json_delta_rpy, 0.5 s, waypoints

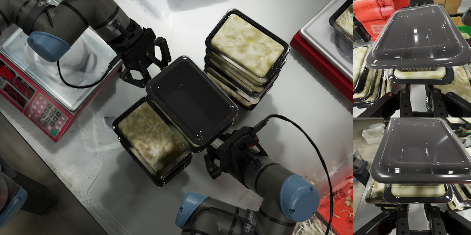R 500 -66 318, 3 70 -71, 100 -4 0, 33. L 510 118 320, 9 -74 -66, -100 -5 -8, 33. Camera 263 -194 1519, 17 18 -97, 73 -68 0

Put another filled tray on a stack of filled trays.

{"right": {"position": {"x": -91.2, "y": 30.3, "z": -6.3}, "rotation": {"roll": 0.0, "pitch": -0.5, "yaw": 0.0}}, "left": {"position": {"x": -91.7, "y": 28.2, "z": -7.0}, "rotation": {"roll": -0.1, "pitch": 0.1, "yaw": -1.5}}}
